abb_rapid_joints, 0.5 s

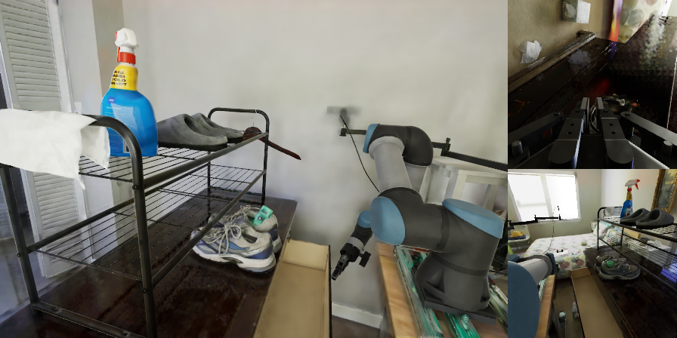R joints -266 -23 105 -112 -63 90, 266 -287 -253, 39 81 -44, -4 49 87, 9. Camera 308 691 447, 33 -91 -26, -94 -35 5
MoveAbsJ [-265.8,-23.0,104.8,-111.5,-63.4,90.0], vmax, fine, tool0;
g_MoveTo 9.1;

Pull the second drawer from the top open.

MoveAbsJ [-266.8,-23.0,105.2,-111.7,-64.6,89.5], vmax, fine, tool0;
g_MoveTo 0.5;
